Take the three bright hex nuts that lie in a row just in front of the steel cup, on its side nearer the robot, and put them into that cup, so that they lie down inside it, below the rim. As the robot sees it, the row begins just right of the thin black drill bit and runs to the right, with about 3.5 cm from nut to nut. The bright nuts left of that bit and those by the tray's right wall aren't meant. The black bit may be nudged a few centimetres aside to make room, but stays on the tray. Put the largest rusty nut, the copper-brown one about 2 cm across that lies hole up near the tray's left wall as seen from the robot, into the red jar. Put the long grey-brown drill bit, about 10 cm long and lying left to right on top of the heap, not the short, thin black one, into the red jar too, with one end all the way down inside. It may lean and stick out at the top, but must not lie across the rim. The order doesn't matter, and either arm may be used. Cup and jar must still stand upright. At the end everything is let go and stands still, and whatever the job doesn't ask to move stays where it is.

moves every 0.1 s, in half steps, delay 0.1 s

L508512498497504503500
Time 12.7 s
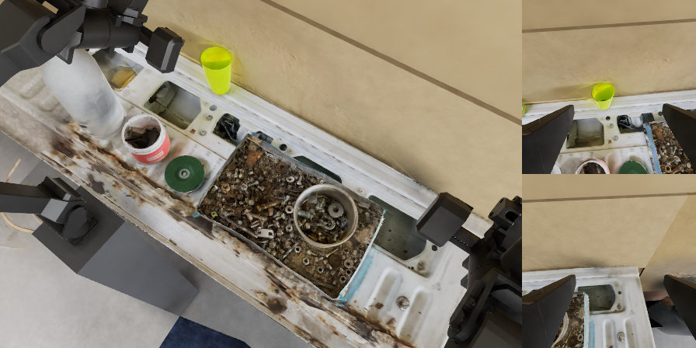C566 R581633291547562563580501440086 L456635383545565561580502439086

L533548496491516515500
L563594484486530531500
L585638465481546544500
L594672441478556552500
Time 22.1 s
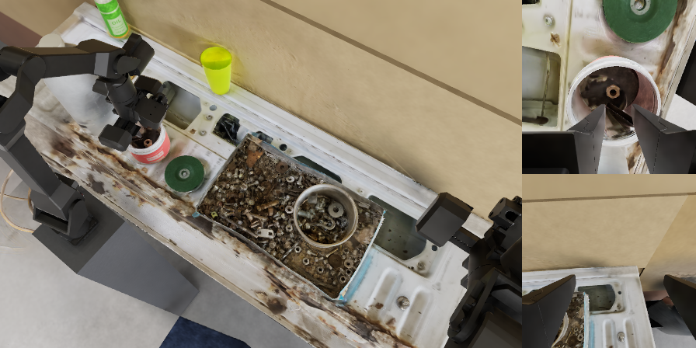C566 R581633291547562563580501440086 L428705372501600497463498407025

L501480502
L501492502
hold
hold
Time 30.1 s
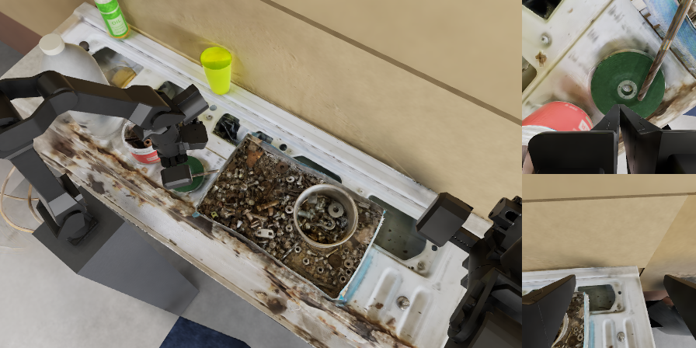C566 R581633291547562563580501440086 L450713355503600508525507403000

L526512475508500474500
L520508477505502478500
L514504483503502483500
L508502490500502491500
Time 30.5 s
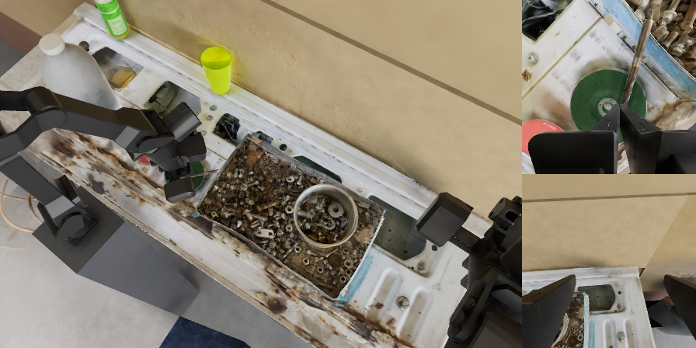C566 R581633291547562563580501440086 L455716350520597512525507404000

L503500497
hold
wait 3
L502500499508504490520
L501502497516510477520
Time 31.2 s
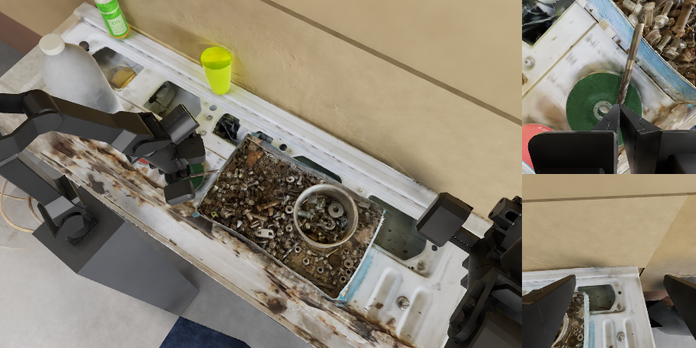C566 R581633291547562563580501440086 L455716349524596513525507403001

L500504496519512474517
L501502497519514474500
L501500497519512474500
L501500497521512473500
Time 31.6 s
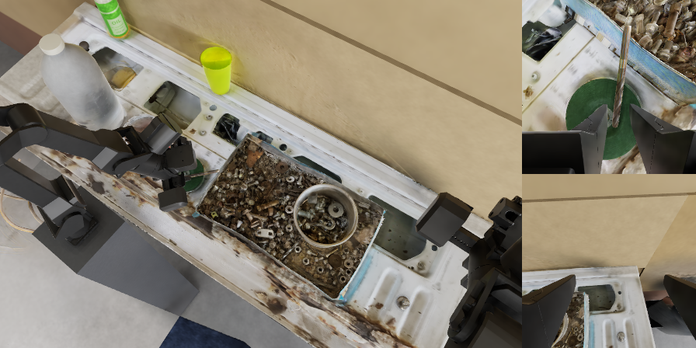C566 R581633291547562563580501440086 L456717348541588522519515403021

L501500497521514473500
L501500497521514473500
L504508500511508486500
L511514504505502496500
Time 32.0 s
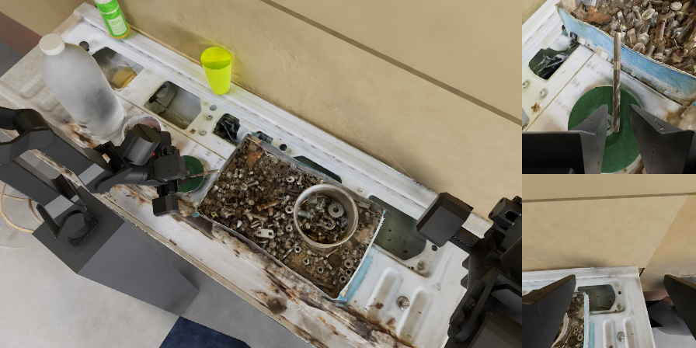C566 R581633291547562563580501440086 L456717348559576528514525404021

L515518509
L517516508
L511510506500500500479
L503504503500500500479
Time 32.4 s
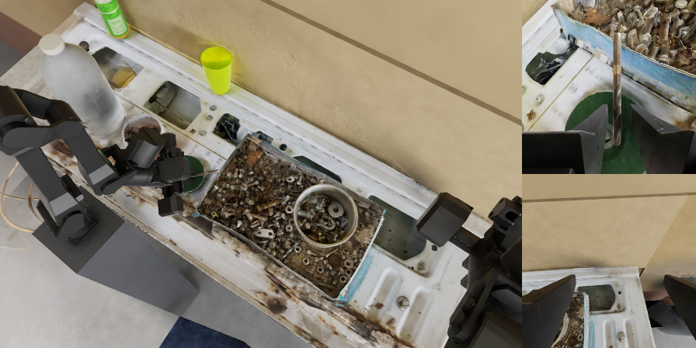C566 R581633291547562563580501440086 L459720349559575529514526404015

L499500503500500500491
L498502501498500501492
L500502500500500500492
L500488500
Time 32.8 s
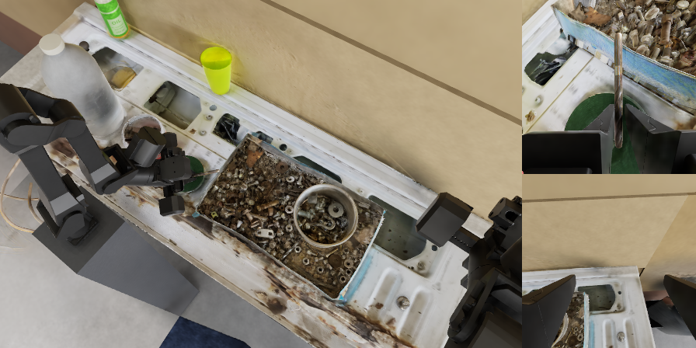C566 R581633291547562563580501440086 L459720349560575528514525404008

L499478498
L501472497
L502470499
L503470501
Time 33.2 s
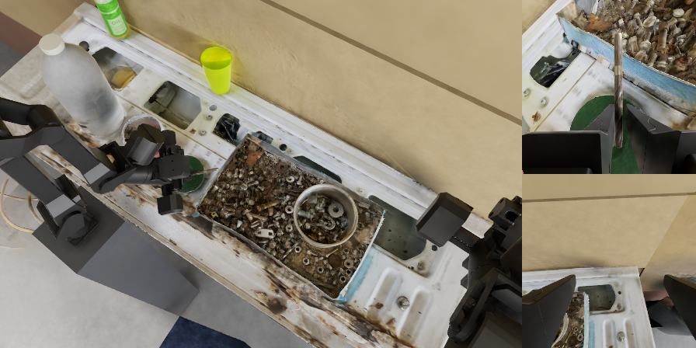C566 R581633291547562563580501440086 L459716349559575529514526404008

L502470499
L502468499
L502470499
L503470501
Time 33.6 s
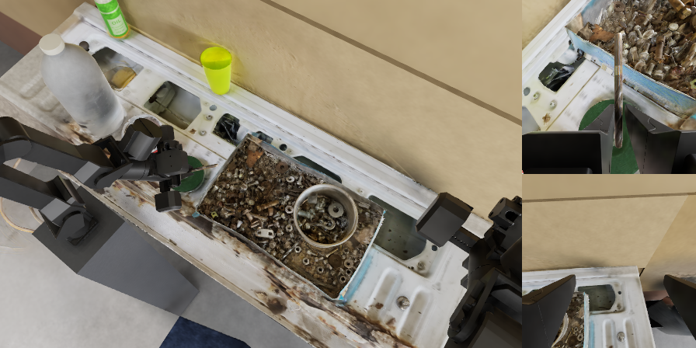C566 R581633291547562563580501440086 L459711348559575529514526404008

L503470501
L502468499
L502468499
L501480502
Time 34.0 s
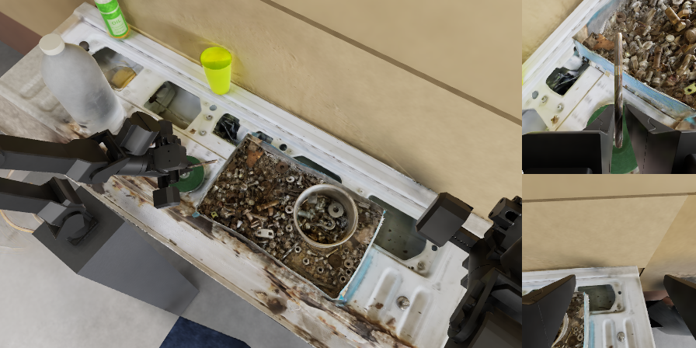C566 R581633291547562563580501440086 L459705348559575529514526404008

L501492502
hold
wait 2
L501500502498500501492
L499502507498496505492
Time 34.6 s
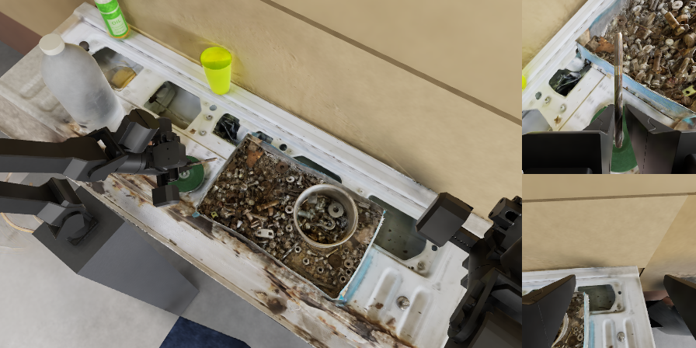C566 R581633291547562563580501440086 L459703348559575529514525404008

L493504514497494512492
L487508519495492518492
L479508527493490523492
L475508531493488528492
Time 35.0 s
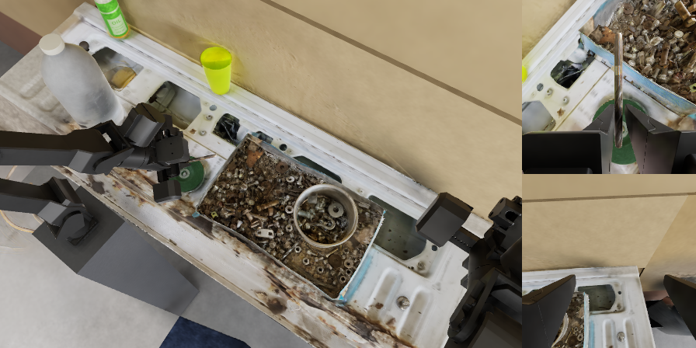C566 R581633291547562563580501440086 L458704351551581529516524404008

L469508534491486533492
L465506534490486535492
L459504534487486539492
L451500533486486542492
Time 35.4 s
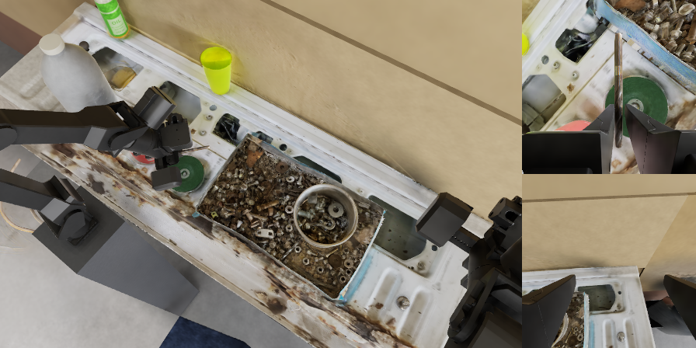C566 R581633291547562563580501440086 L451705358529592526519521404008

L446494531484488542492
L443490529482488543492
L442484527481490544492
L440480523481490544492
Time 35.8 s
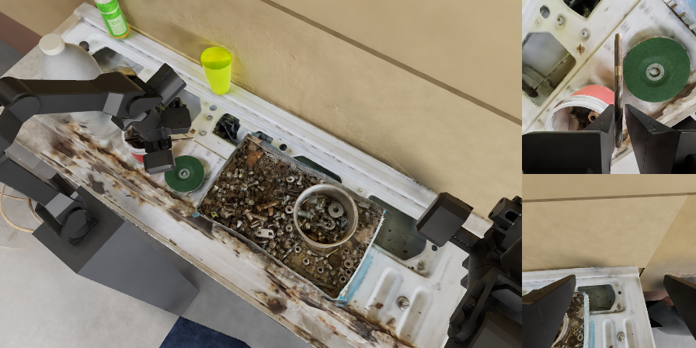C566 R581633291547562563580501440086 L441703364499599517521517404008

L441474520480494542492
L442470518479494540492
L445466514479496536492
L449466513480496533492
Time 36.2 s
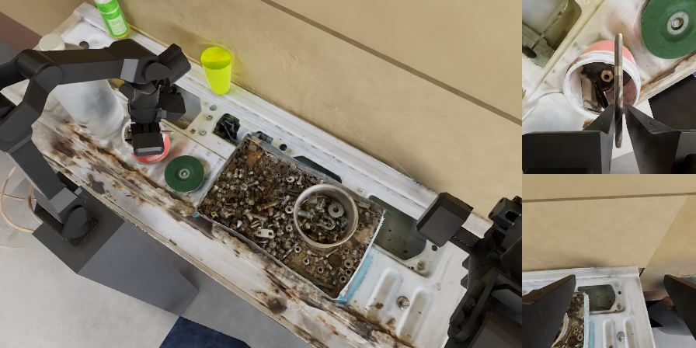C566 R581633291547562563580501440086 L430697368470595502522509403008

L455466512481498531492
L461468511481498526492
L464470508482498524492
L472476506486500517492
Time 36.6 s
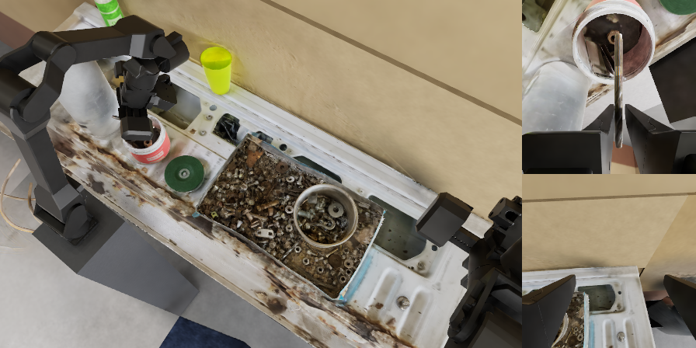C566 R581633291547562563580501440086 L421691371453587490523501403008

L480482505491500513492
L488490503494500507492
L495496503
hold
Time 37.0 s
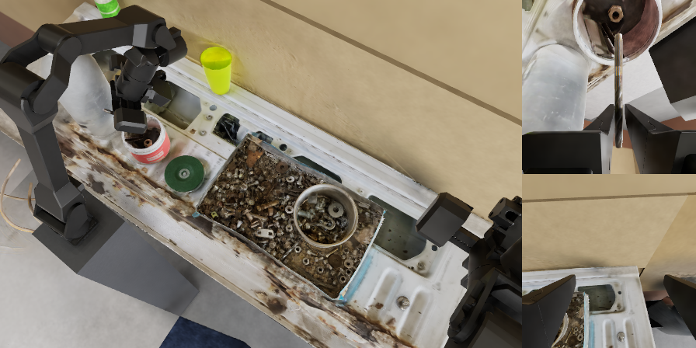C566 R581633291547562563580501440086 L418688372446583485523497403008

hold
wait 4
L507524501
L520580506
L528624503
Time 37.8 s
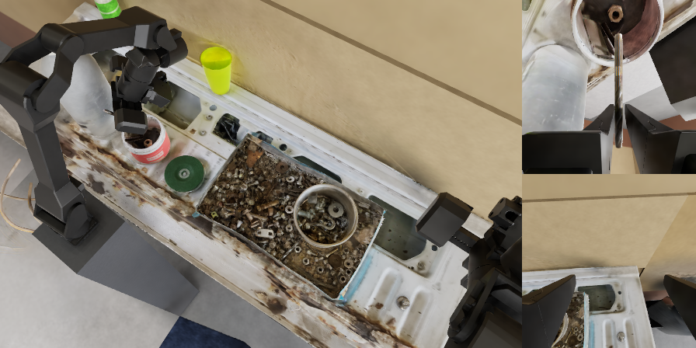C566 R581633291547562563580501440086 L418691372445582484522496403008

L522610499
L509552496
L501512497
hold
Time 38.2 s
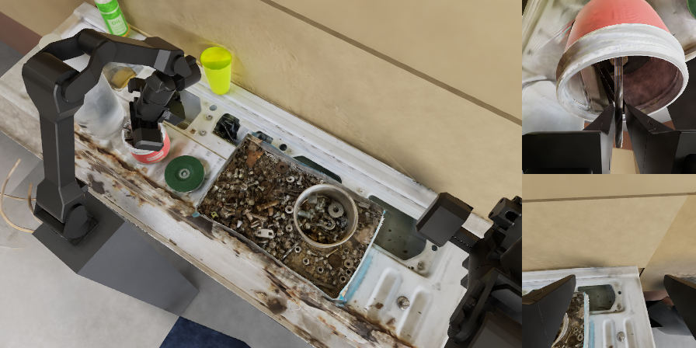C566 R581633291547562563580501440086 L422708372446583485522497403008

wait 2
L500500500498500501518
L500500500500500500518
L500500500500500500516
hold
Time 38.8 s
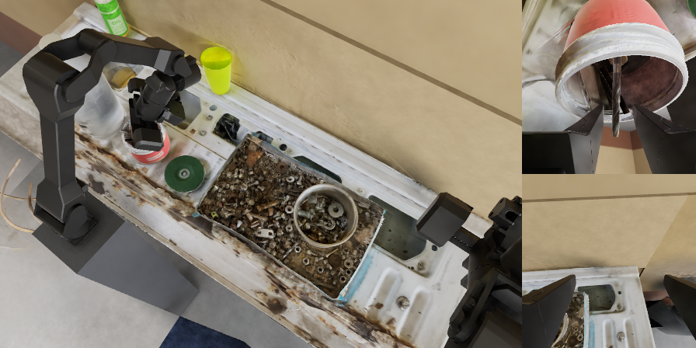C566 R581633291547562563580501440086 L422708372445582485522496403027

hold
hold
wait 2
L503490501
L506480504
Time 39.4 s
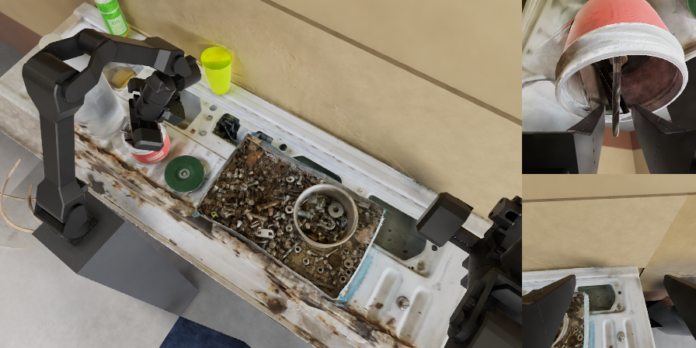C566 R581633291547562563580501440086 L422707372445582485522496403025

L507474501
L509474500
L507476501
L508476503
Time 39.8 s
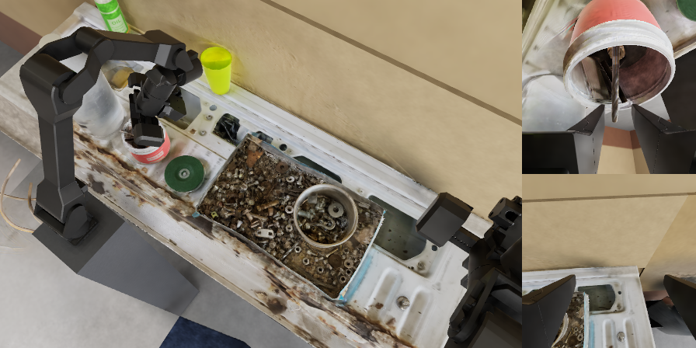C566 R581633291547562563580501440086 L423703372445582484522496403025

L508476503
L507474501
L507476501
L507476501
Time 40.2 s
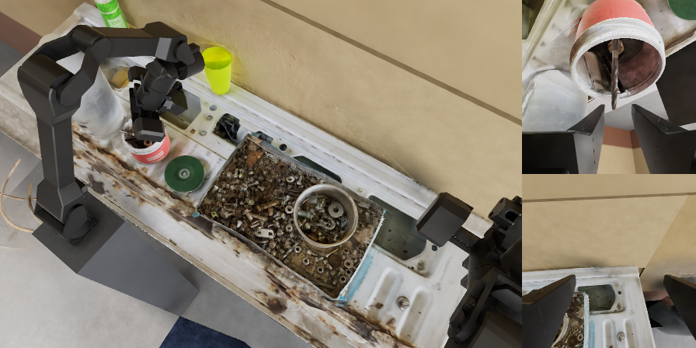C566 R581633291547562563580501440086 L425698373445582484522496403025

L507476501
L507474501
L508474503
L508476503
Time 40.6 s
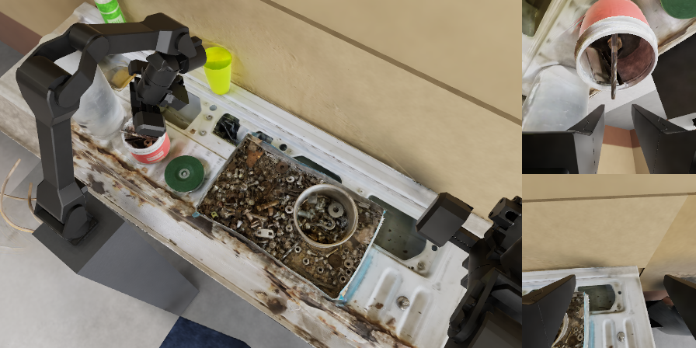C566 R581633291547562563580501440086 L426693373445582484522496403025

L504486500
L502494499
hold
hold
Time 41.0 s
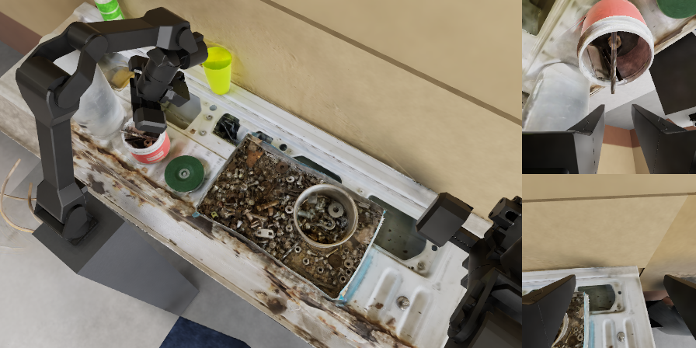C566 R581633291547562563580501440086 L427691373445582484522496403025

hold
R498504501497496499500
R497508503494494496500
R495514504490490493500
R492516506489486490500
R491520509486484489500
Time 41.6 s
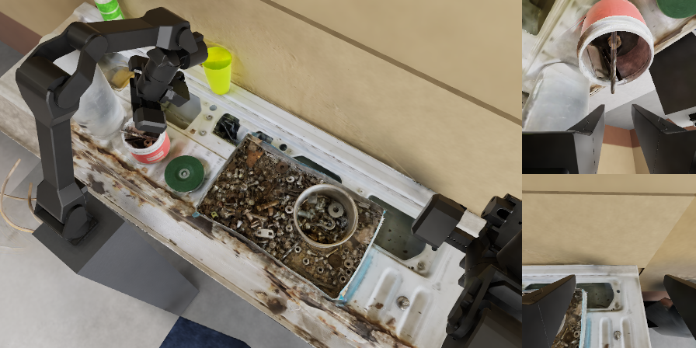C566 R581634292545563563583496445086 L427691373445582485522496403025

R489524509483480488500
R489528509481476487500
R487530510480474485500
R483534512479472483500
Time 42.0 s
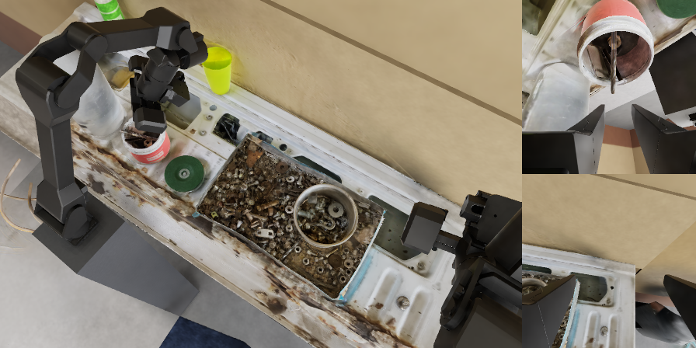C566 R579639294542566562589482458086 L427691373445582485522496403025

R481536511476468480500
R480538509475464479500
R478540510475462479500
R476544511475460479500
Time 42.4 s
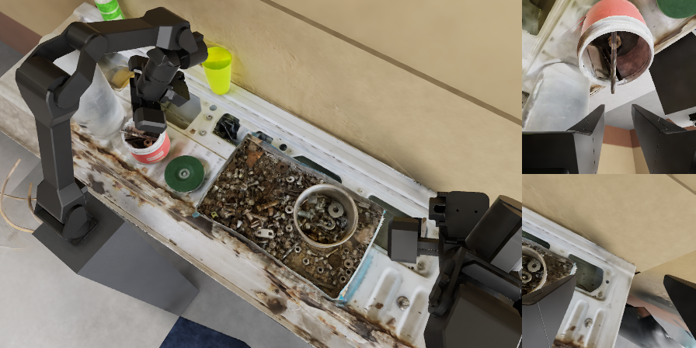C566 R575647296537571559592465484086 L427691373445582485522496403025

R476544509472458478500
R475544507472456478500
R472546506473452475500
R471548504473450475500
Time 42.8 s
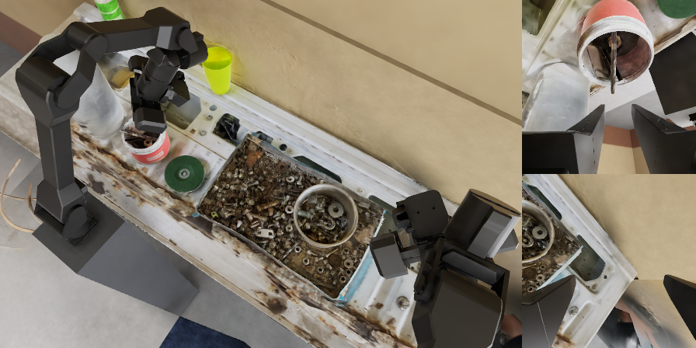C566 R569655297531577556585452520086 L427691373445582485522496403025

R471548504471450476500
R469548503471448476500
R467548500474446477500
R466550498474444477500
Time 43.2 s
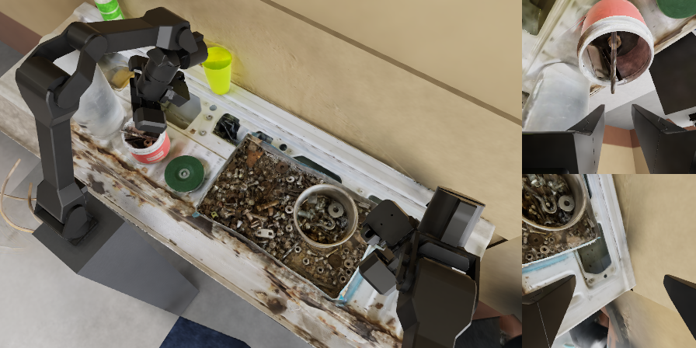C566 R563665298525583550562447557086 L427691373445582485522496403025

R468548497474442477500
R467548495474442477500
R468546493477442478500
R467546491477442480500
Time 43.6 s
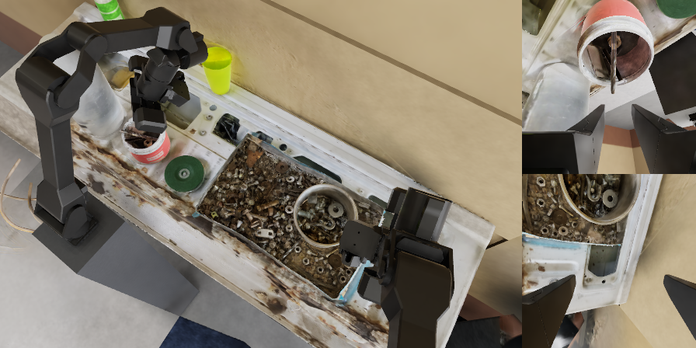C566 R557675297519588544525453584086 L427691373445582485522496403025

R466544489477442480500
R468544488477442480500
R470542487478442481500
R469540486480442485500
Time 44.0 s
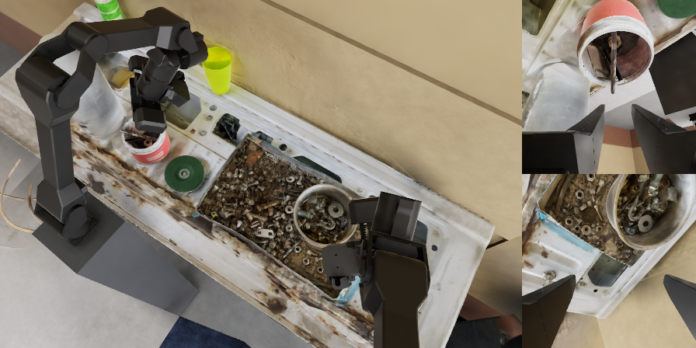C566 R550684295515592536483466592086 L427691373445582485522496403025

R470538483480444485500
R472536482483446486500
R475534483483448486500
R476534482483450488500
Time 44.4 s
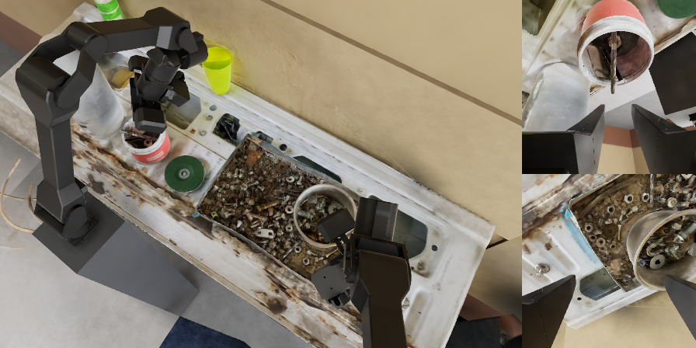C566 R544691292511595529445481582086 L427691373445582485522496403025

R478530481484452490500
R481528482487456491500
R482526484487458491500
R484522483488460492500
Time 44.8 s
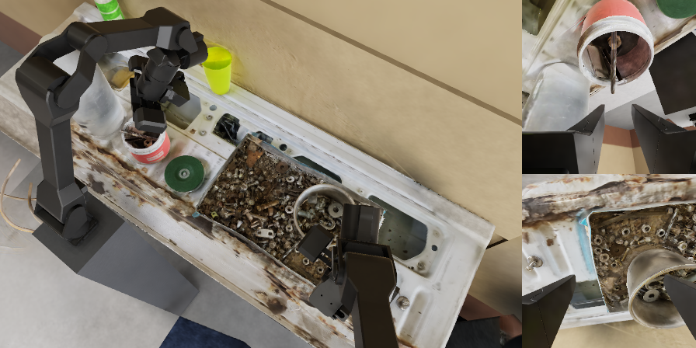C566 R540697288509597522421493561086 L427691373445582485522496403025

R484520485490464493500
R486518484491470495500
R488514488491474495500
R491512491494478496500
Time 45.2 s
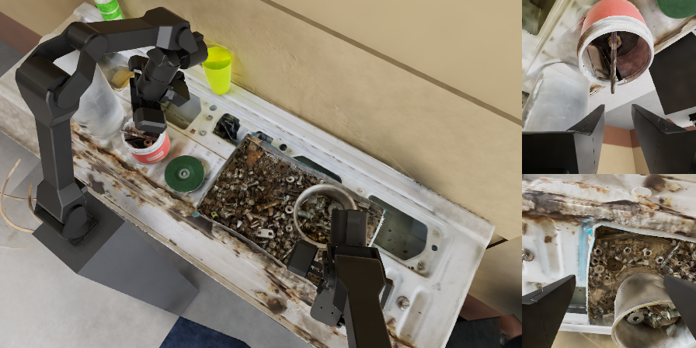C566 R537701286509598518409500541086 L427691373445582485522496403025

R494510492495482498500
R494508492497486497500
R497504497499492498500
hold
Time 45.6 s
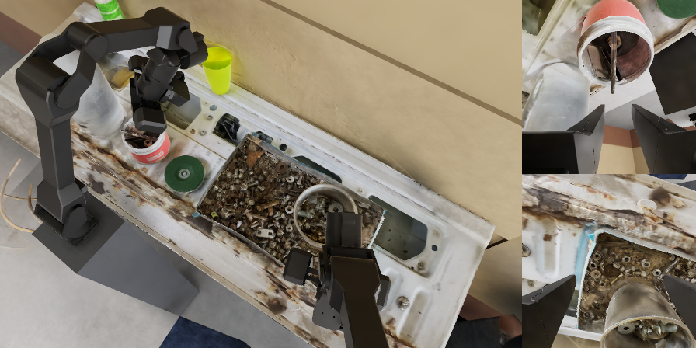C566 R536703284508598516405503530086 L427691373445582485522496403025

hold
hold
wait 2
R500508504498500501460
R500518509498500501460
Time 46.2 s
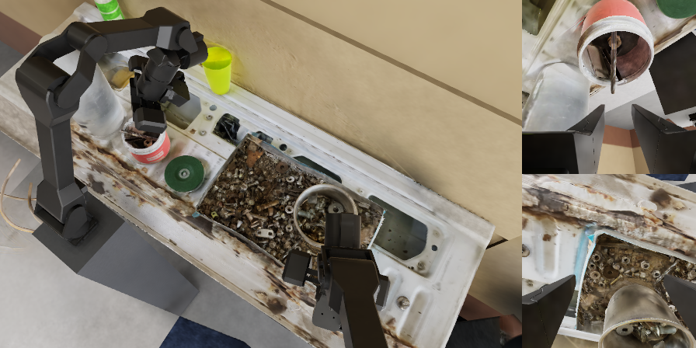C566 R535703284509598515405504530079 L427691373445582485522496403025

R497524512501500502460
R497526512501500502474
R496526511501500502495
R496524511
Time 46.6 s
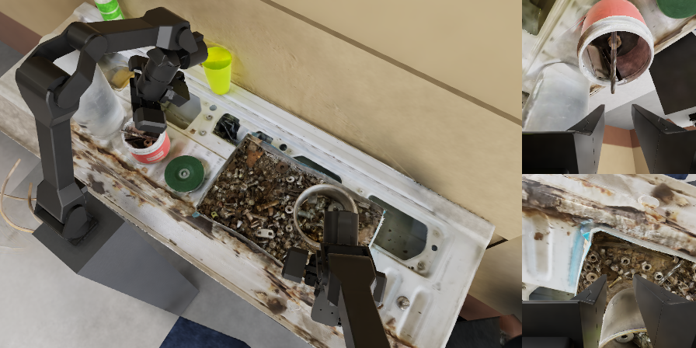C566 R535707286508598516404503529025 L427691373445582485522496403025

R498514505
R498514505
R497516508
R499516507
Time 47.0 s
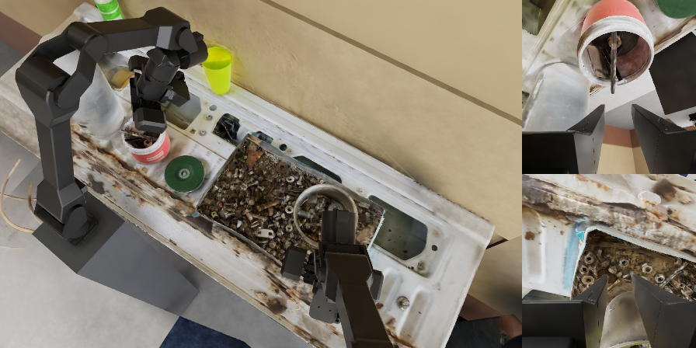C566 R535711288508598516404503529023 L427691373445582485522496403025

R499514507
R498514505
R498514505
R499510507501500502500
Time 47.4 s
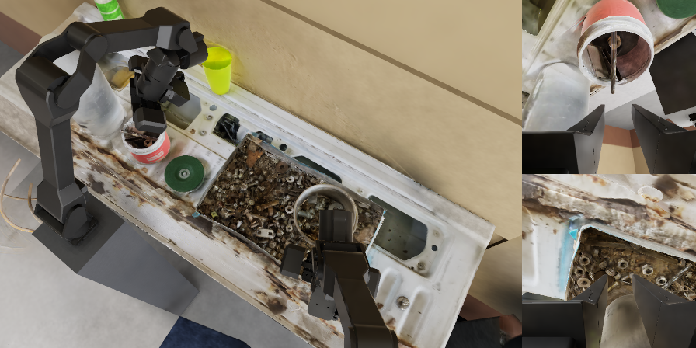C566 R535714289508598516404503529023 L427691373445582485522496403025

R500510504
R500510504
R498510505
R498508505
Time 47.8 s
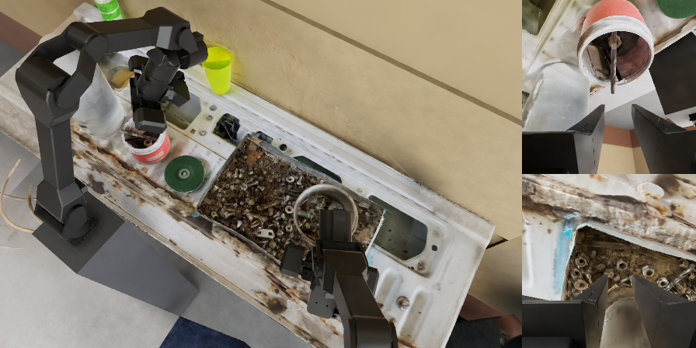C566 R535716290507599516404502530023 L427691373445582485522496403025

R498508505
R500506504
R500506504
R499508503
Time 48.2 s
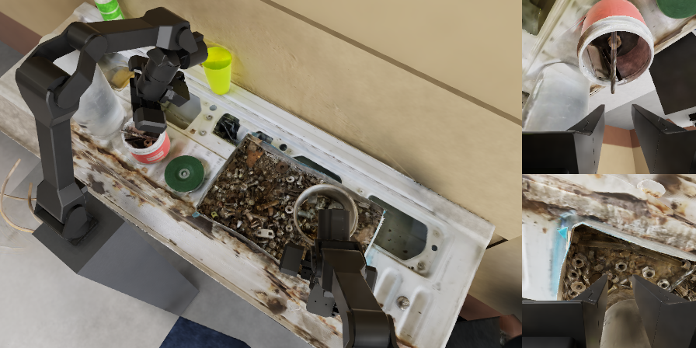C566 R534717291507599516404502529023 L427691373445582485522496403025

R498510505
R500510504
R500508504
R498506505501500502500
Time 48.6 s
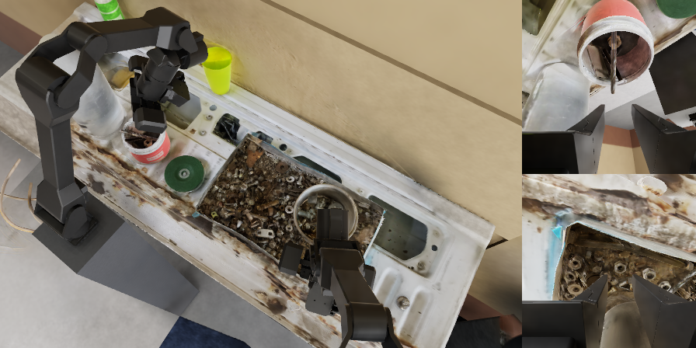C566 R534719291507599516404502529023 L427691373445582485522496403025

R499504503
hold
hold
hold
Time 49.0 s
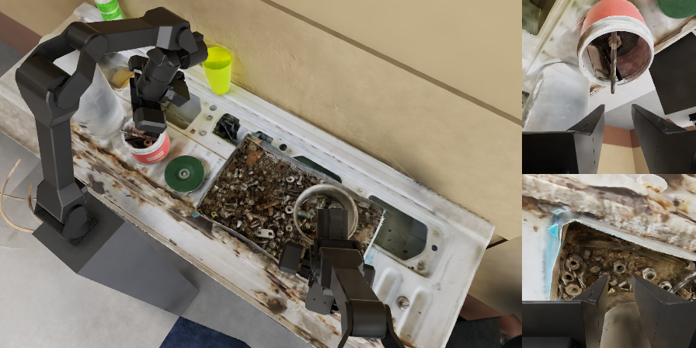C566 R534720292506599516404501529023 L427691373445582485522496403025

R498506501
R498510501
R501512502
R500510500
R501510502
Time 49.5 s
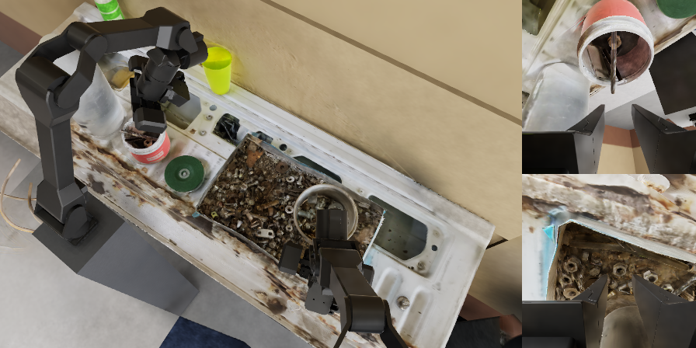C566 R534722292506599516404501529023 L427691373445582485522496403025

R500510500499500503500
R500510500
R498510501
R499508503
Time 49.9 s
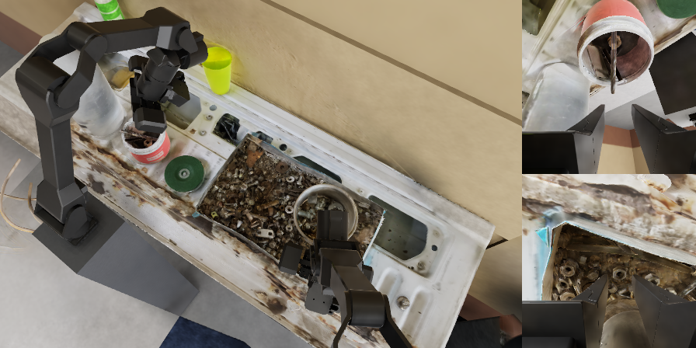C566 R534723292505599516404500530023 L427691373445582485522496403025

R501508502
R500510500
R500510500
R500510500
